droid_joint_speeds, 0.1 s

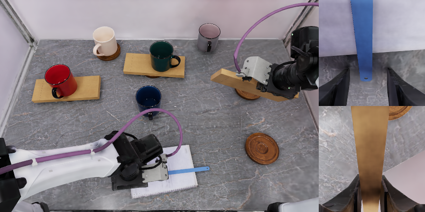R joints -5 91 78 -54 -5 -77, 367 -353 164, 40 6 -92, 88 -29 36, 16. L joints -57 97 52 -47 0 26, 137 119 14, 0 1 -100, -99 -10 0, 36. Camera 1 -5 718, 49 0 -87, 0 -100 -1

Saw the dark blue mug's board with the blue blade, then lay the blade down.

[0.01, 0.32, 0.28, -0.48, 0.10, -1.06, 1.00, 0.00, 0.01, -0.05, 0.01, -0.02, 0.01, 0.58]
